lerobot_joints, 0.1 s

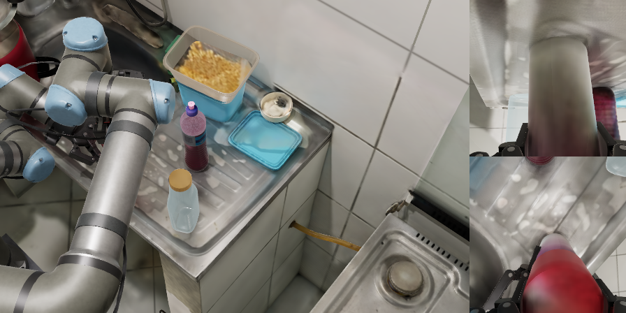R joints 123 -85 84 -90 -89 81, 371 157 276, 0 0 -100, -75 -67 0, 64. L joints 89 -101 144 -167 -146 231, 371 154 188, 30 -82 -49, 94 34 0, 60. Camera -10 -562 1355, 40 36 -84, 67 -74 0
{"right_j1.pos": 123.3, "right_j2.pos": -85.0, "right_j3.pos": 84.1, "right_j4.pos": -90.0, "right_j5.pos": -88.5, "right_j6.pos": 81.3, "right_grip.pos": 73, "left_j1.pos": 88.6, "left_j2.pos": -100.6, "left_j3.pos": 144.0, "left_j4.pos": -166.7, "left_j5.pos": -145.7, "left_j6.pos": 231.2, "left_grip.pos": 68}

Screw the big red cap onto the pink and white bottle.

{"right_j1.pos": 123.4, "right_j2.pos": -85.2, "right_j3.pos": 84.9, "right_j4.pos": -91.0, "right_j5.pos": -88.7, "right_j6.pos": 94.5, "right_grip.pos": 27, "left_j1.pos": 88.6, "left_j2.pos": -100.6, "left_j3.pos": 144.0, "left_j4.pos": -166.7, "left_j5.pos": -145.7, "left_j6.pos": 231.2, "left_grip.pos": 23}
